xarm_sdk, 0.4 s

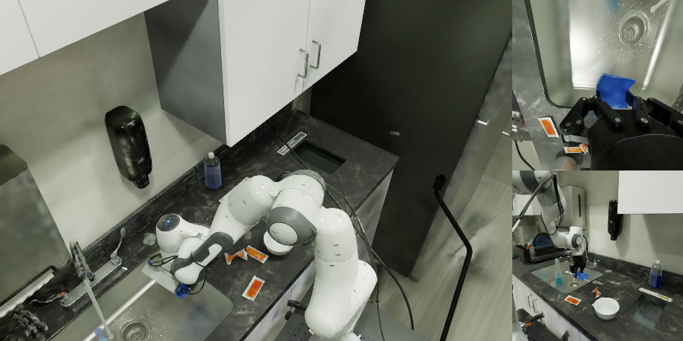R 515 117 39, 0 -1 -100, 100 -2 0, 60. Camera -178 678 1419, 41 -59 -70, -82 -57 0
arm.set_servo_cartesian([515.4, 116.9, 39.4, 179.9, 0.4, 89.0])
arm.set_gripper_position(576)

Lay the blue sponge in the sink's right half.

arm.set_servo_cartesian([508.3, 169.7, -85.4, 180.2, -0.8, 89.5])
arm.set_gripper_position(186)
